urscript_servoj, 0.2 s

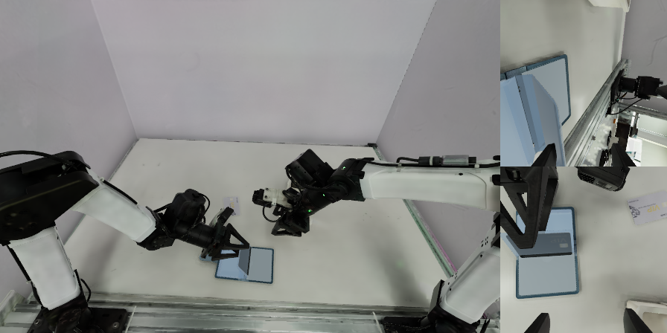R joints 53 95 67 -32 -13 -27, 218 -53 131, 12 53 -84, 99 -14 6, 55. L joints -48 100 32 33 39 -66, 172 42 73, -6 -89 -45, -5 -45 89, 43. Camera -183 19 664, 76 0 -65, 2 -100 2
servoj([0.9225, 1.6548, 1.1685, -0.5598, -0.2196, -0.4681]) # right
rq_move(106) # right
servoj([-0.8444, 1.7504, 0.5662, 0.5779, 0.6788, -1.1479]) # left
rq_move(139) # left

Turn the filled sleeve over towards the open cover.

servoj([0.8505, 1.7375, 1.2837, -0.7061, -0.1356, -0.5642]) # right
rq_move(122) # right
servoj([-0.8761, 1.8017, 0.5899, 0.5638, 0.6411, -1.1697]) # left
rq_move(135) # left
